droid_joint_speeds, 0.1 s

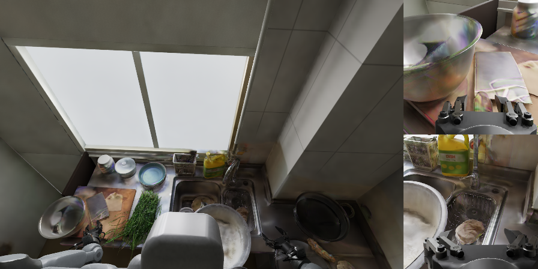R joints 83 -73 -86 116 4 -29 -78, 297 -458 410, 75 30 -59, 38 -92 2, 89. L joints -24 -1 120 -108 -96 -38 -43, 337 570 280, 69 48 -54, 57 -82 -1, 52. Camera -58 -62 1542, 68 0 -73, 3 -100 3

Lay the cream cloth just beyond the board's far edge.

[0.00, 0.00, 0.00, 0.00, 0.00, 0.00, 0.00, 0.00, -0.40, 0.50, -0.66, -0.35, 0.09, 1.66, 0.23, 0.42]
